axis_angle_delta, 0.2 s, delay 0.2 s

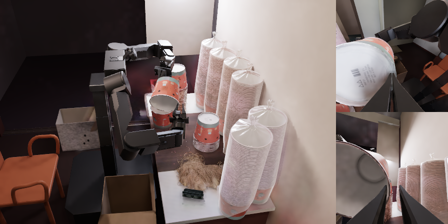R 332 -251 377, 20 82 54, 97 -26 3, 24. L 235 -81 439, -41 -88 -25, -91 41 5, 1. Camera 80 -1607 1277, 11 82 -56, 99 -13 0

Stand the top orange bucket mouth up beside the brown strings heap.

right position: -0.3 0.8 0.8; rotation: 0.48 -0.46 0.75 2.0; gripper: 0.0
left position: 0.0 0.0 0.0; rotation: 0.24 0.69 0.68 0.1; gripper: 0.0
